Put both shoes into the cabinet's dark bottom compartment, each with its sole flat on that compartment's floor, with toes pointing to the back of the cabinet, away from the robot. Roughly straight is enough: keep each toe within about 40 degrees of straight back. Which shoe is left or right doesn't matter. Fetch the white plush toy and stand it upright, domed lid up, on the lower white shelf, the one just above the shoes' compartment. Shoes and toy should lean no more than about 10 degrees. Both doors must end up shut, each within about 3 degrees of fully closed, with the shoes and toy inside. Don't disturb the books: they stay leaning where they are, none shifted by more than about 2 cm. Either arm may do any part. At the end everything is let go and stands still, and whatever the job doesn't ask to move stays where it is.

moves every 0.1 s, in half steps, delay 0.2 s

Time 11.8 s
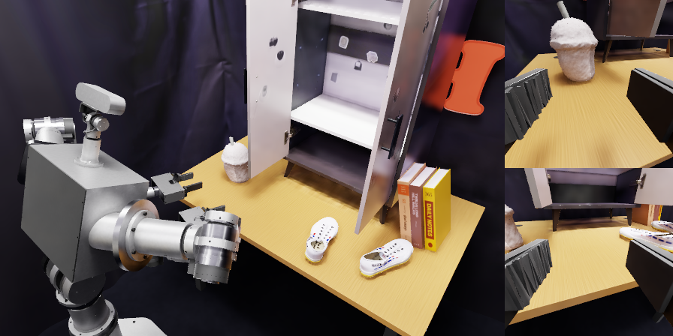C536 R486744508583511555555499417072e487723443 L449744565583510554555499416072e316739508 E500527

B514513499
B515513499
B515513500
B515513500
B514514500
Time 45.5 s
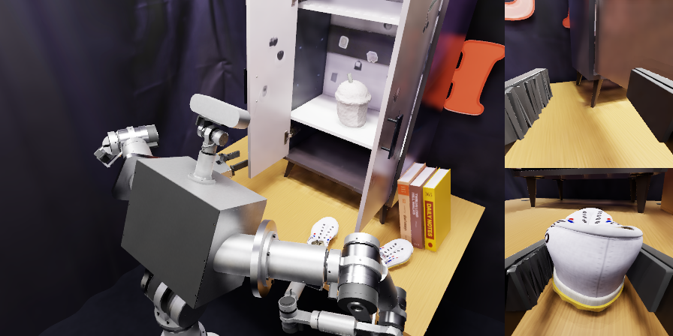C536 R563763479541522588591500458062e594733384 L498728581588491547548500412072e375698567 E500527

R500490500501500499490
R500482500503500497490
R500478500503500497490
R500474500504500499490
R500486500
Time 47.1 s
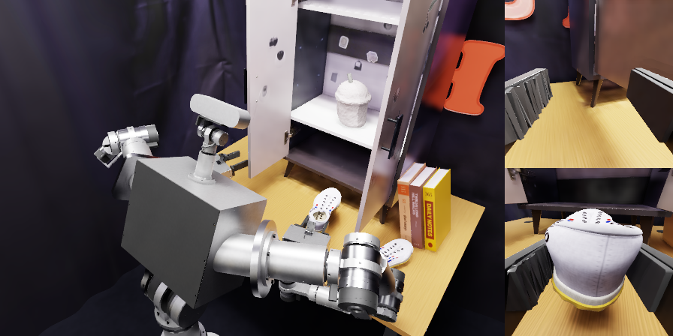C536 R566737504544510589590498456062e594726401 L498728581588491547548500412072e375698567 E500527

R545456610501502501490e513452572
R556468613499502501490e515446567
R562478614496502501490
R564484610496502504490
R565486611496502504490
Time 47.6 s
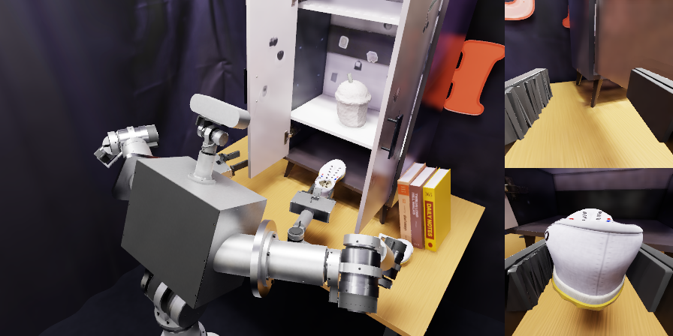C536 R579729534544513589590499456062e595716418 L498728581588491547548500412072e375698567 E500527

R568488608
R567488604499502501490
R565488603e469450558
R554494586499502501490
R542500567
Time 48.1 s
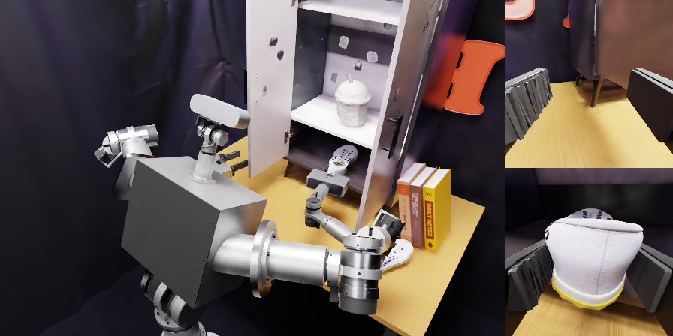C536 R595727560545516588589499455062e591706429 L498728581588491547548500412072e375698567 E500527

R528508543499500501490
R517510528497500500490
R513518518496500501490
R511520512
R505512506
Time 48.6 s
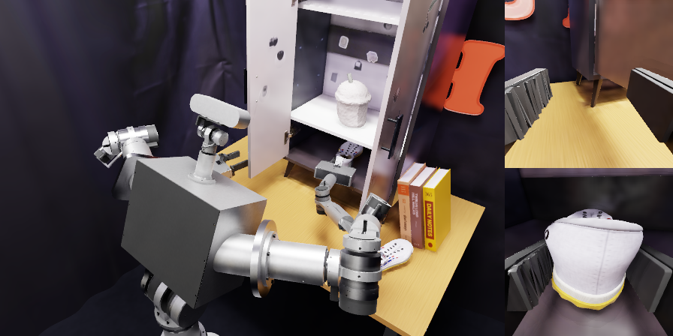C536 R603730572545518588589498455062e583699438 L498728581588491547548500412072e375698567 E500527

hold
hold
hold
R500500500499502501514
R500500500500502503511
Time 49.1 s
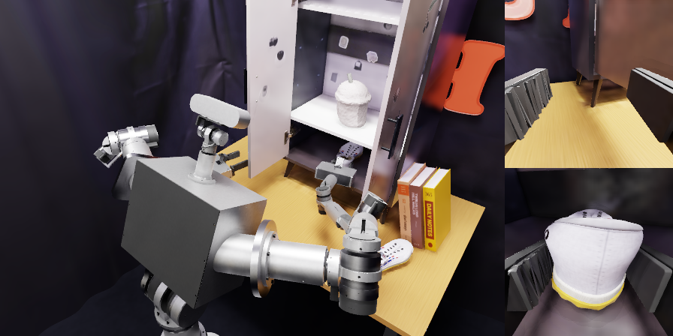C536 R604731572545519588589499455062e582699438 L498728581588491547548500412072e375698567 E500527

R488496478501500501506
R477494456
R463498429
R454500407499504501500
R439504399499506501500
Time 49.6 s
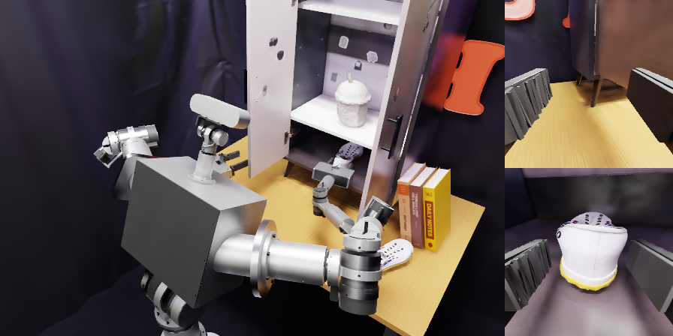C536 R598728564545518588589500454073e587704433 L498728581588491547548500412072e375698567 E500527

R431514396499506501500
R438524392499508501500
R445532391499510501500
R457538386497512503500
R474540384497514503500
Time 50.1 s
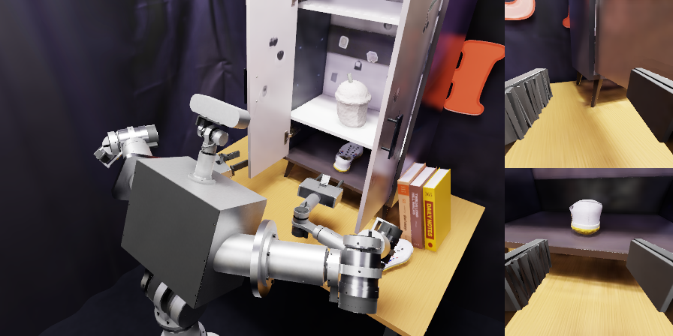C536 R583732535553518583584499447073e592715421 L498728581588491547548500412072e375698567 E500527

R494538379497516500500
R511534377496518501500
R518534376497518503500
R518536376497518503500
R511540375496518501500
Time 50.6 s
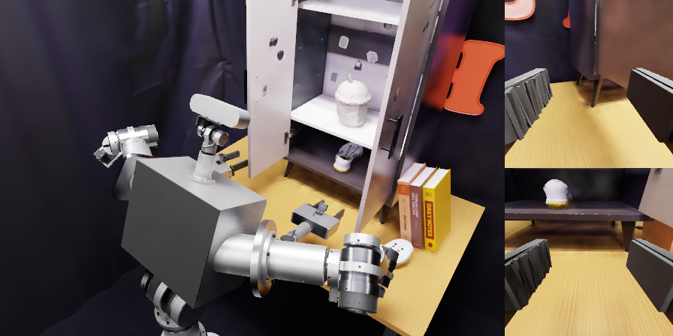C536 R582741499566520573574500433073e590726407 L498728581588491548548500412072e375698567 E500527

R501538378496518501500
R504538378497518503500e491522451
R508540377497518503500e497518449
R516538389497516500500
R524538401496516501500
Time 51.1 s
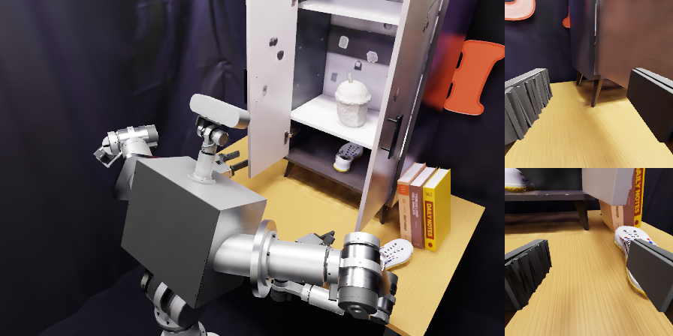C536 R584749468576521561563500422073e590732393 L498728581588491548548500412072e375698567 E500527

R533532432496512501500
R539526460497508500500
R540520485497506500500
R538516503
R522508504
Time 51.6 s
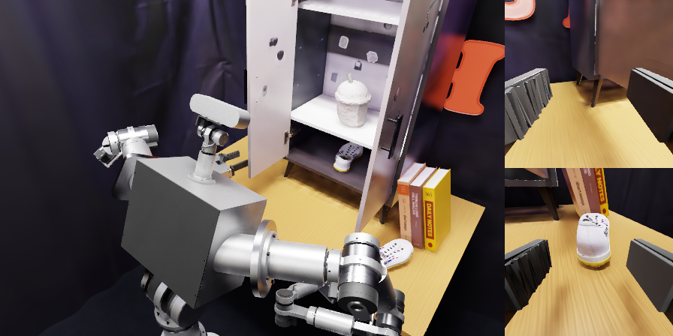C536 R594756453581522554555499417073e593733383 L498728581588491548548500412072e375698567 E500527

R506502500
hold
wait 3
R514510509500504500500
R529518520501506499500
R533514522
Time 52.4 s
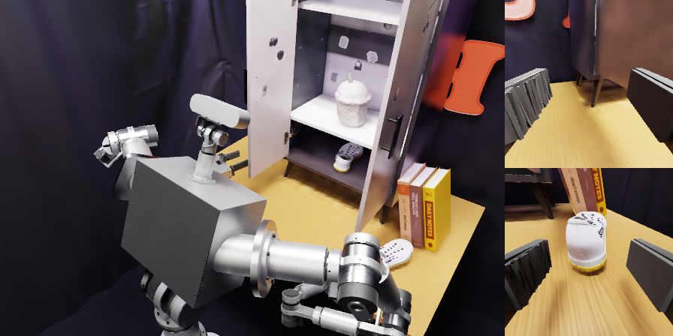C536 R597758454582522552554499416073e596732382 L498728581588491548548500412072e375698567 E500527

R530510519
R529508517
R529508517
R527508516
R526506514
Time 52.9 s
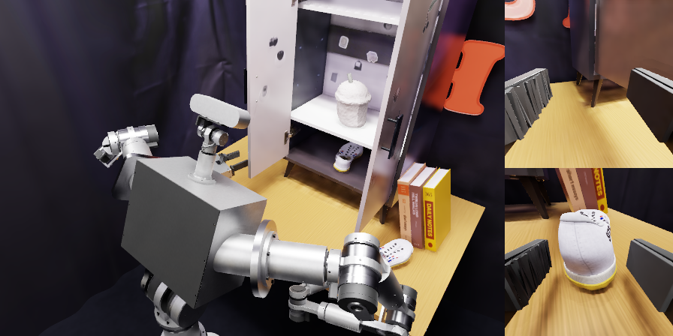C536 R605761460583522551553499415073e599730384 L498728581588491548548500412072e375698567 E500527

R515502508500502500460
R504500502500502500460
R500502500500500500460
R500500500500500500460
R500500500500500500460
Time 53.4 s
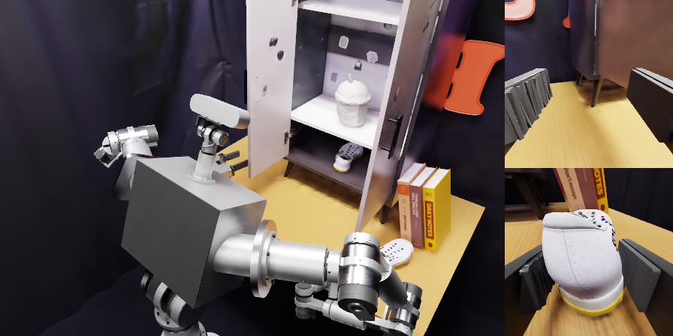C536 R608762462583522551552499415051e600729384 L498728581588491548548500412072e375698567 E500527

R500502500500500500460
R501492499
R500482500501500499490
R500476500502500496490
R500474500503500495490
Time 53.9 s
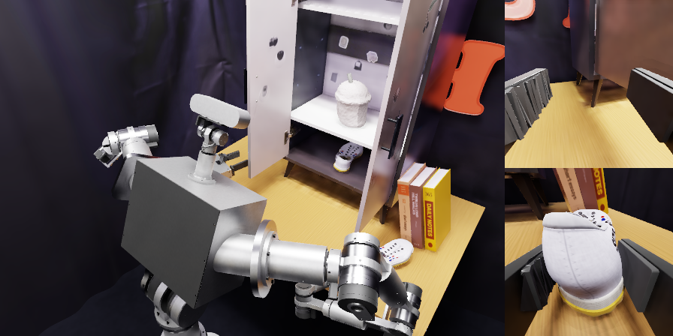C536 R608760462583522551552499415051e600729384 L498728581588491548548500412072e375698567 E500527

R499486501
hold
hold
hold
R478498512500496500490
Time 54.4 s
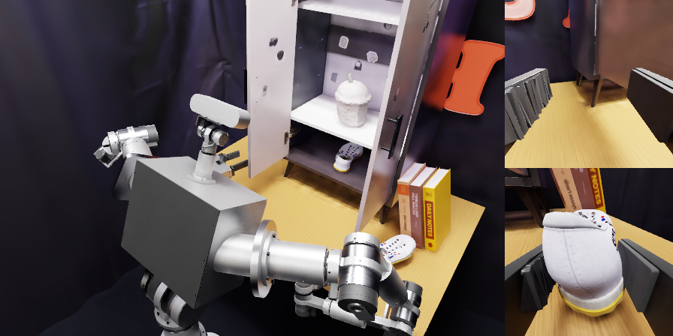C536 R608757462584519551552499414051e599729386 L498728581588491548548500412072e375698567 E500527

R453496523500492500490
R430492544500488500490
R413488562500484500490
R414476572503480497490
R421466579504476496490
R438448569507480493490
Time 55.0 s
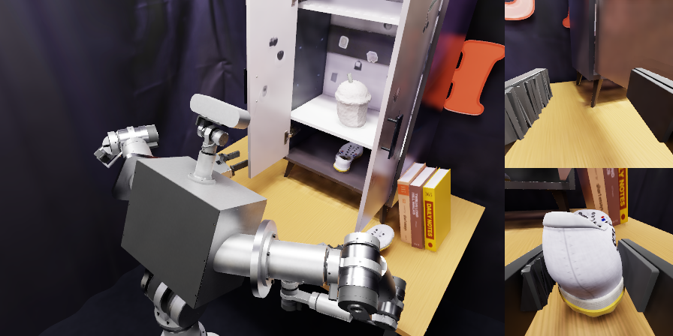C536 R589754475577518562563499422051e593731394 L498728581588491547548500412072e375698567 E500527

R456436553510486491490e494482551
R478430547509490492490e504476550
R493422546509494492490
R514434557506498495490
R530448570
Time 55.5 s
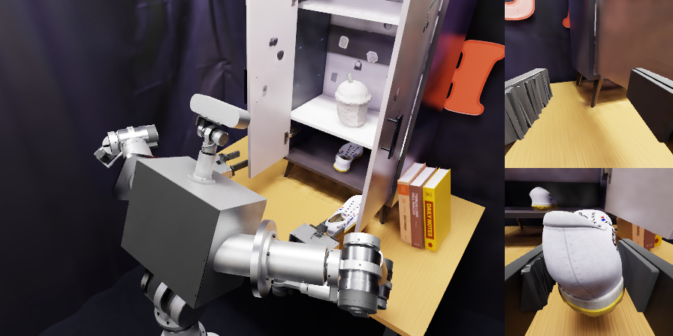C536 R580736491569507572572499431051e591725407 L498728581588491547548500412072e375698567 E500527

R549462585500498503490
R563472600497498506490
R570476601494502505490
R574478603494502505490
R575482602e518452541
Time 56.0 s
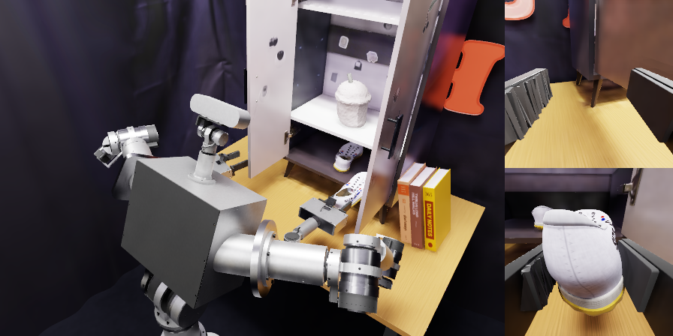C536 R592728513568511573573499432051e596717416 L498728581588491547548500412072e375698567 E500527

R578484599497502503490e508456539
R578484596
R577484598500502503490
R567496580498502504490
R555506564
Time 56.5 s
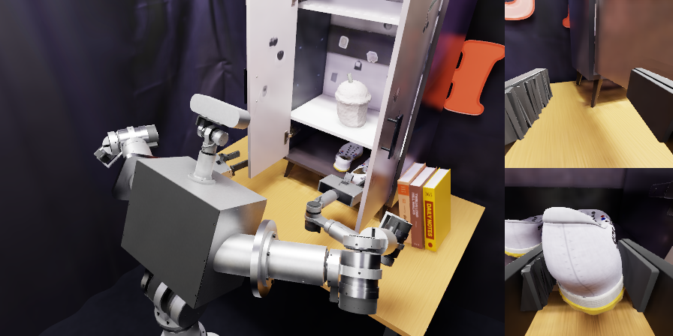C536 R616725543568516571572498431051e596706427 L498728581588491547548500412072e375698567 E500527

R537510544499502501490e468500521
R523516525497502503490e468510512
R516524515497502506490
R511522512
R505512506
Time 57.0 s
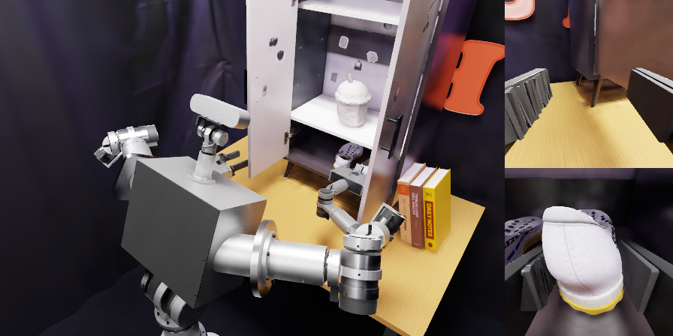C536 R623728552568519570572499430051e591704432 L498728581588491547548500412072e375698567 E500527

hold
hold
hold
R500500500499500501522
R500500500497500500522
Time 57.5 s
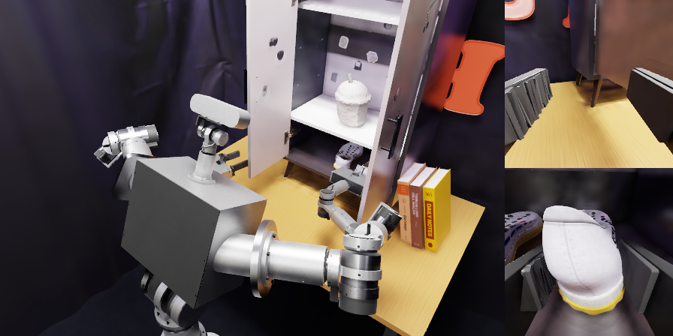C536 R624730552569519570572499430051e590704432 L498728581588491547548500412072e375698567 E500527

R483496481500500500511
R464492463
R445492439e515542460
R428490423500498497500e511550452
R430498407502498496500
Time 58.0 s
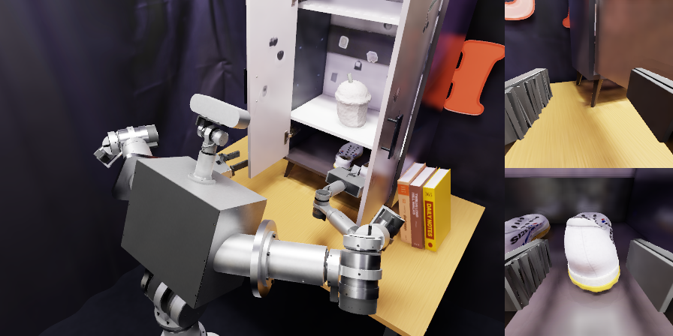C536 R616727545568519570572499430073e592708428 L498728581588491548548500412072e375698567 E500527

R425498398503496497500
R429508394504494496500
R432510392506494495500
R434512390503494495500
R431512390503494495500e505524458
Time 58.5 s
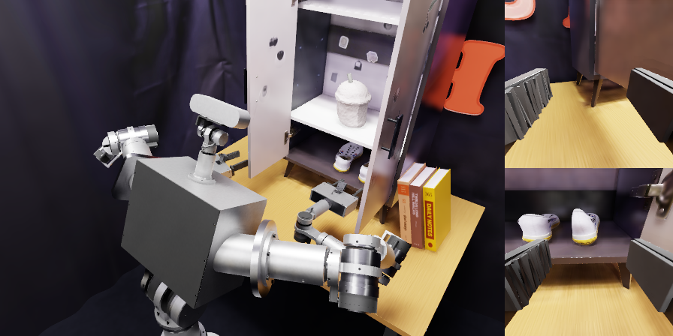C536 R597726517567512573573500432073e595719414 L498728581588491548548500412072e375698567 E500527

R434512390503494495500e503520462
R434508390505492493500
R453508400504492496500
R471508411503492497500
R500506425502490496500
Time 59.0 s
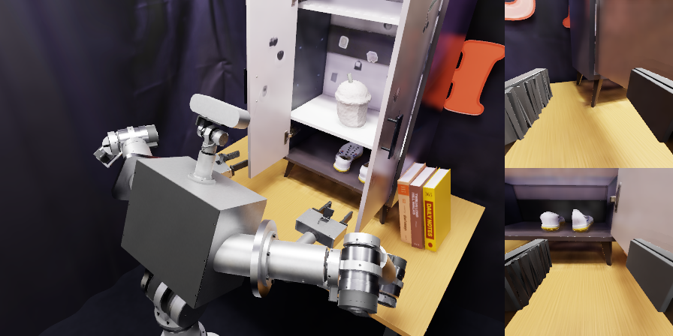C536 R580727488563504578578499437073e598725401 L498728581588491548548500412072e375698567 E500527

R523508433502488496500e563476457
R559506434503486495500e599444446
R583506431503482495500
R607506436505480493500
R622504444503480492500
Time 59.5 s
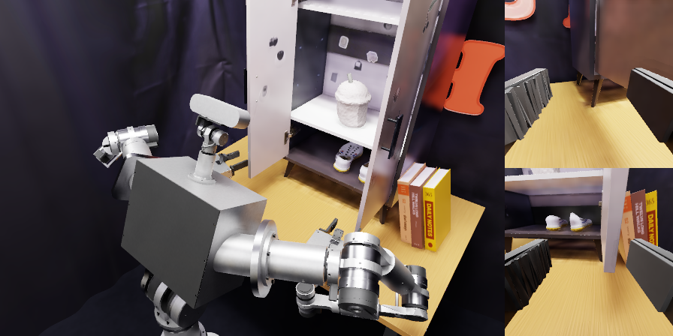C536 R593728468551497586586501449072e617712385 L497728581587491548548500412072e375698567 E500527

R612504467502484493500e578372452
R604500484505488493500e551392473
R580496511503492495500
R559498530502494496500
R536494540
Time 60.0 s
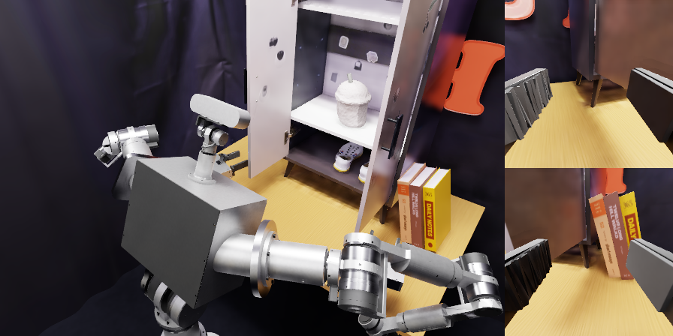C536 R618729463538492592593500462072e635688373 L498728581588491547548500412072e375698567 E500527

R523492547
R508496527
R504498507
hold
hold
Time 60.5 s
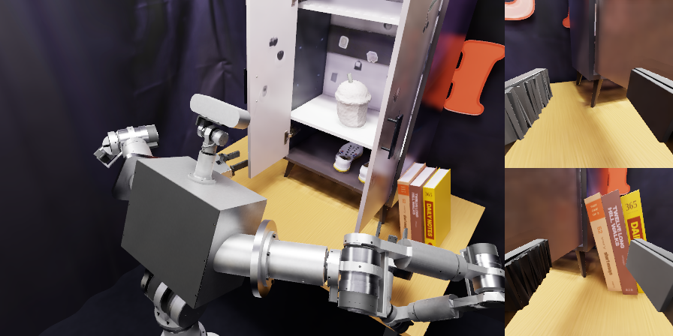C536 R621728470537491593593500463072e636685375 L498728581588491547548500412072e376699567 E500527

hold
R495500521 L521500497
R486500542500500497500 L543498494500502500500
R466498552 L554494476
R450498553 L556496460
R442496555 L561496451
R439496558499502501500 L565494444
